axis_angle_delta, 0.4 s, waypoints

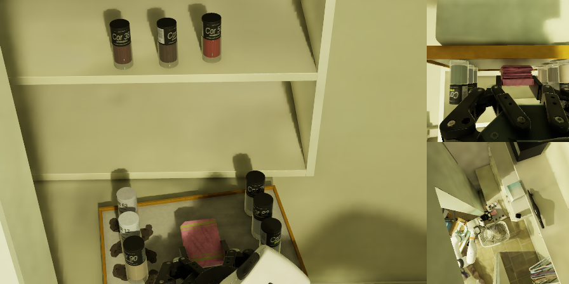R 599 -307 858, 78 -47 -41, 52 85 1, 48. Camera 169 65 1504, 57 -52 -63, -68 -74 -1

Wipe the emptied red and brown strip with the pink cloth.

position: -1.0 0.2 6.5; rotation: 0.15 0.72 -0.68 1.7; gripper: 0.9
